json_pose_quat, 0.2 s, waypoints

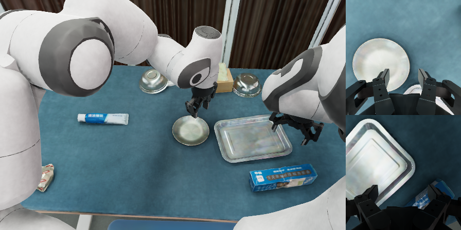R 397 -373 111, -1 0 -100, -54 -84 0, 85. L 523 -97 81, 4 0 -100, 73 -69 3, 50. Camera -113 -39 819, 63 4 -77, 4 -100 -2
{"right": {"position": [0.397, -0.373, 0.111], "rotation": [0.001, -0.959, 0.283, 0.004], "gripper": 0.085}, "left": {"position": [0.523, -0.097, 0.081], "rotation": [0.008, 0.918, 0.397, 0.017], "gripper": 0.050}}

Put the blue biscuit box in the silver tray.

{"right": {"position": [0.330, -0.348, 0.124], "rotation": [-0.002, -0.870, 0.494, -0.001]}, "left": {"position": [0.522, -0.102, 0.081], "rotation": [0.007, 0.913, 0.408, 0.003]}}
